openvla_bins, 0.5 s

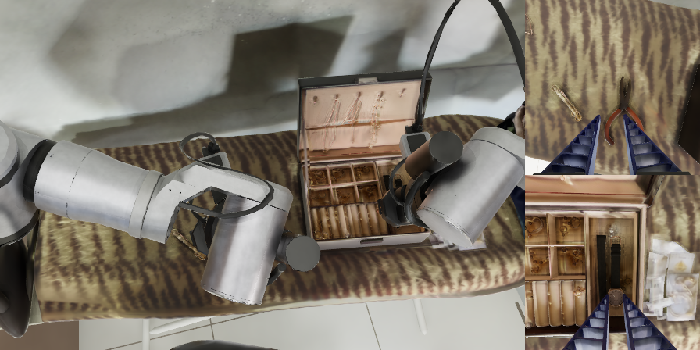R 244 63 770, 3 12 99, 99 -12 -1, 19. L -50 84 746, -14 3 99, 94 -30 14, 32. Camera 781, 0 -41 -91

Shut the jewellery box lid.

127 120 107 128 127 128 83 139 131 129 128 128 128 80
